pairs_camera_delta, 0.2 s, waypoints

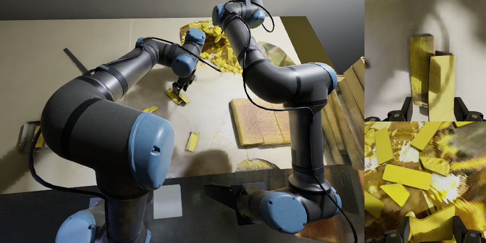R 277 -550 924, -5 9 99, 94 35 2, 55. L -7 -164 815, -19 48 85, 71 -53 46, 53. Camera 765, 4 -36 -93

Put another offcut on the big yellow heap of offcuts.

R: position x=+1 y=-2 z=-1 rotation rx=+0.3 ry=+0.0 rz=+0.0 grip=-39 | L: position x=+1 y=+1 z=+1 rotation rx=-0.1 ry=-0.1 rz=+0.0 grip=-1
